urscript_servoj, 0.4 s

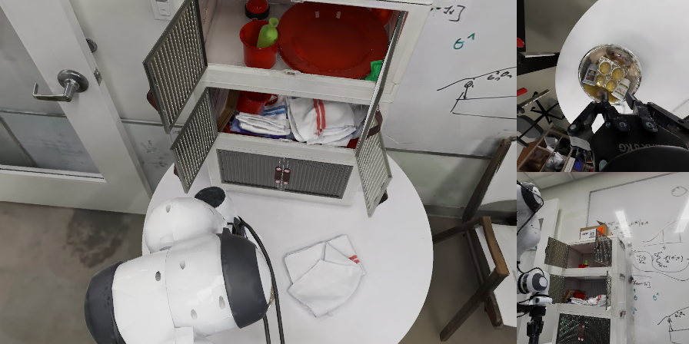R joints 32 40 -13 -126 1 158 85, 472 131 160, -10 -19 -98, 88 43 -18, 44. Camera 120 6 1315, 49 10 -87, 21 -98 0
servoj([0.5667, 0.6964, -0.2251, -2.2063, 0.0172, 2.7508, 1.4756])
rq_move(125)

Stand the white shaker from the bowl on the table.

servoj([0.9944, 0.8734, -0.5281, -2.2205, -0.0079, 2.9126, 1.9546])
rq_move(123)
